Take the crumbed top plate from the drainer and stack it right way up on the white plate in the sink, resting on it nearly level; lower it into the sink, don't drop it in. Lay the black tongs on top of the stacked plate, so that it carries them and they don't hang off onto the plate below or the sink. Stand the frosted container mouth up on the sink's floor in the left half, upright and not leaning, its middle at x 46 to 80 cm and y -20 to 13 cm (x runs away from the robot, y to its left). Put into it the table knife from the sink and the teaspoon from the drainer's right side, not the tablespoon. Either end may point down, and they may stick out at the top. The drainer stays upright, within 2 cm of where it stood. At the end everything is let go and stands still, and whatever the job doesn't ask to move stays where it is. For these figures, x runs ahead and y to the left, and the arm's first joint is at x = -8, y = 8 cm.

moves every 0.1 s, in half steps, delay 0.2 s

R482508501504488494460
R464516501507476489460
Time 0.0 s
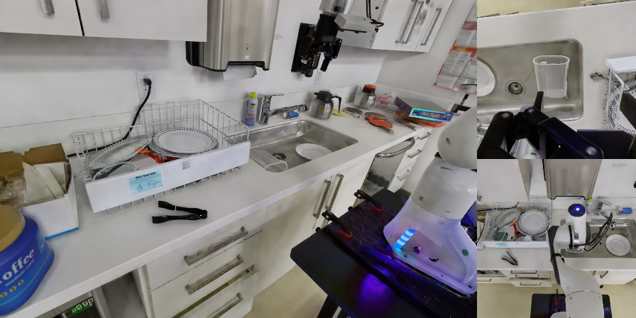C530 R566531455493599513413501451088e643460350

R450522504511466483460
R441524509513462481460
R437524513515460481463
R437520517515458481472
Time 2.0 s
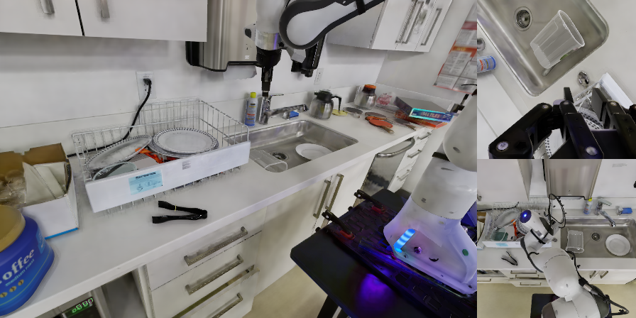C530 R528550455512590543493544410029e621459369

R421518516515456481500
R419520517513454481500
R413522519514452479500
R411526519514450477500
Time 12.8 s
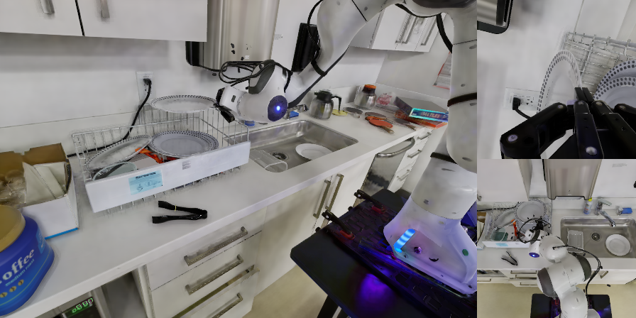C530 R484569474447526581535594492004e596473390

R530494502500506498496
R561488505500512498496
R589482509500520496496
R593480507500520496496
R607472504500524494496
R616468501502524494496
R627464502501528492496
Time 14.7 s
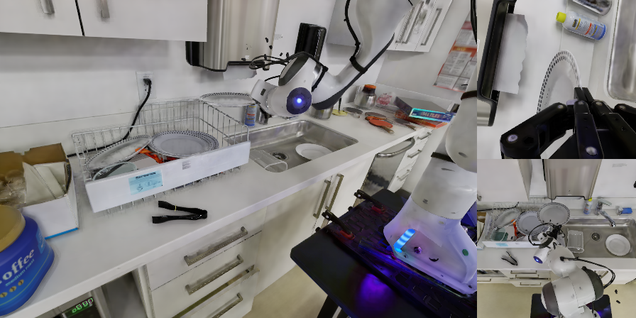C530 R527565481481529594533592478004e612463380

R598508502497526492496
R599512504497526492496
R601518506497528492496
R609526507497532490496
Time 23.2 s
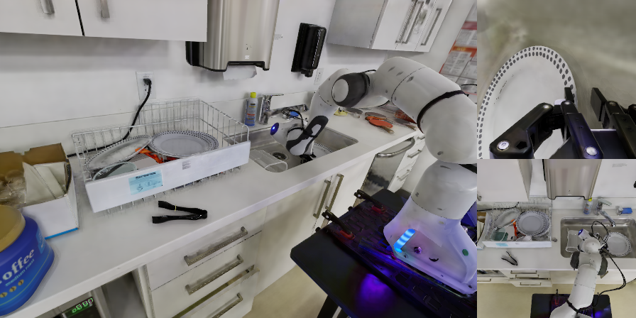C530 R623655535578558523477562425027e607534439

R484390423495488510500
R475406410493486513500
R462424401493486513500
R454432399493486513500
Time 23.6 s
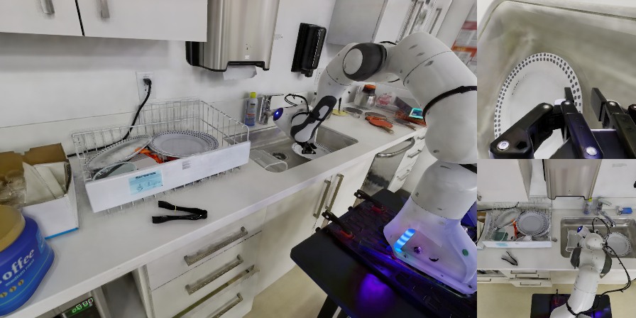C530 R618639529573563526476559423027e608514435

R452440402495488510500
R472452422498492506500
R472458424498494506500
R468462424499494508500
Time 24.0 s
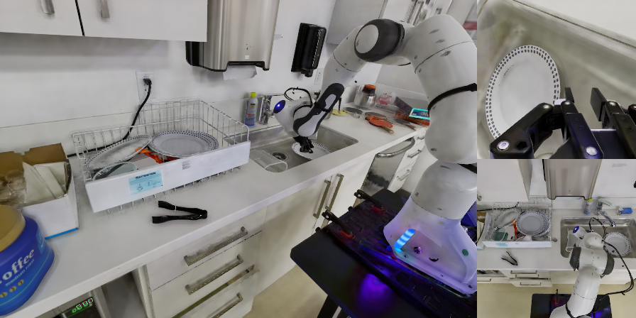C530 R609633518566570527477553418027e609501430

R455464417499494510500
R471464434500496506500
R469462432500496506500
R464462429500496506500
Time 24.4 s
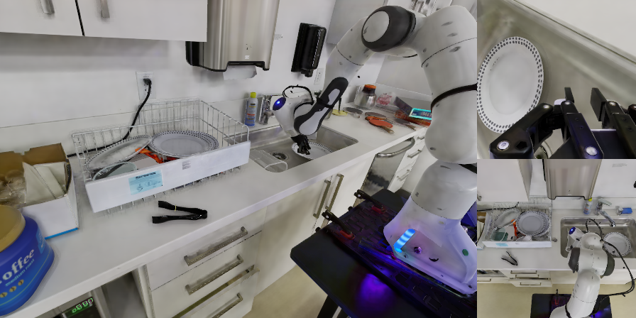C530 R601631509561574528478549416027e609495426

R455464419499496508500
R471466436
R469464434500496506500
R467464432500496506500
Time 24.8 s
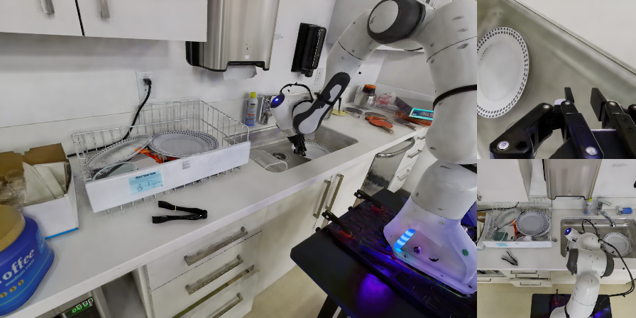C530 R593630501557578527478546414027e609490422

R458464423499494508500
R473466438500496506500
R471464436500496506500
R469464432500496506500
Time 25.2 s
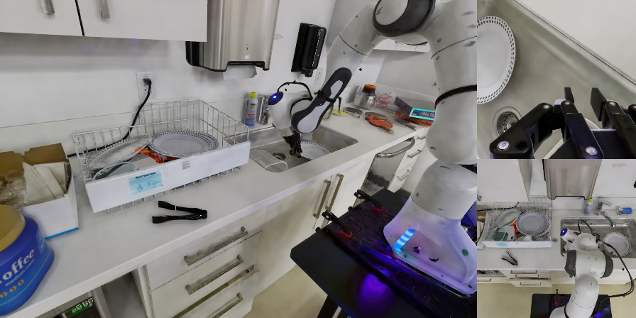C530 R585628492552581527479543412027e608486418

R460466423501496508500
R473468440502496504500
R473466438502496506500
R469466434500496506500
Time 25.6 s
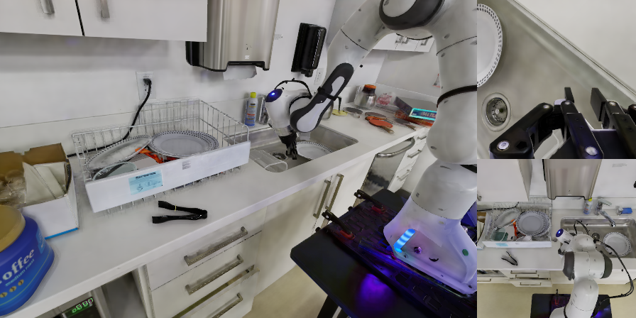C530 R578626484547584527479540411027e608483415

R460466425499496508500
R475470442500496506500
R473468440500496506500
R471468436500494506500
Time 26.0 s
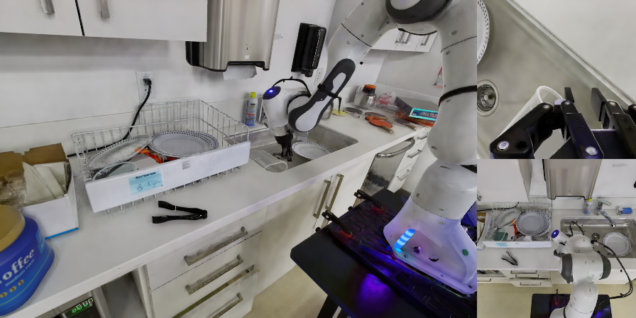C530 R570625476542587526480537409027e607480411

R462468427499494508500
R477470442500496504500
R475470442500494504500
R473470438500494506500
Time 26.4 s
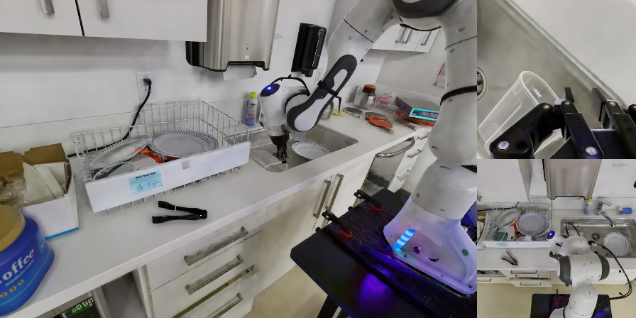C530 R562623467536590525481533408027e607478408

R462470429501494508500
R478472446500494504500
R475470444500494504500
R473470440500494506500
